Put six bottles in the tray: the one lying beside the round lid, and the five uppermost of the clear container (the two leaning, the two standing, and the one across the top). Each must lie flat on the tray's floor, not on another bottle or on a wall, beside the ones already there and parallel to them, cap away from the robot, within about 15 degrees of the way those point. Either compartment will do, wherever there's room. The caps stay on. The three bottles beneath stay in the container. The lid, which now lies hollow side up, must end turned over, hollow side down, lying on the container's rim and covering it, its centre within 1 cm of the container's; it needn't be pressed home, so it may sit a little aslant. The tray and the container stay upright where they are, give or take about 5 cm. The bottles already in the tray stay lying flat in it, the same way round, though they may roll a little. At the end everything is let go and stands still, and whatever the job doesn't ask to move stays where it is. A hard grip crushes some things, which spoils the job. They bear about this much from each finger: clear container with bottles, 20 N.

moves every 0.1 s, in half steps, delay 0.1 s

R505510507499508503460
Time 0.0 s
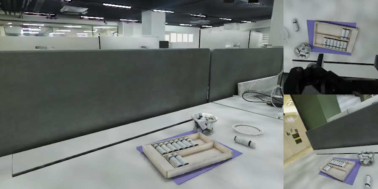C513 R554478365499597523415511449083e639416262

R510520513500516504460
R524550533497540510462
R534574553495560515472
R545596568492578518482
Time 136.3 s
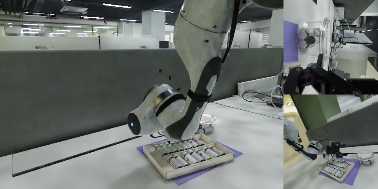C513 R554565447570514570510401510083e557468336

R504498498
hold
R501504502
R499504503
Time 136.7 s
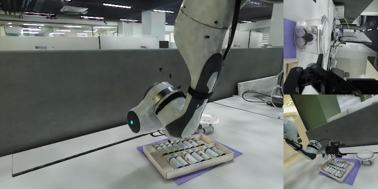C513 R554564446570515570510401511083e557467335

R500504504
R500504504
R500504504
R500504504
R500504504
R500504504
R500504504
R500504504
R500502504
R497502503
R497502503
R497502503
R497502503
R497502503
R497500503
hold
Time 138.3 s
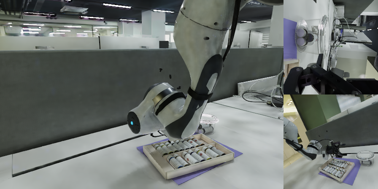C513 R554565446570514570510401511083e557467336

done
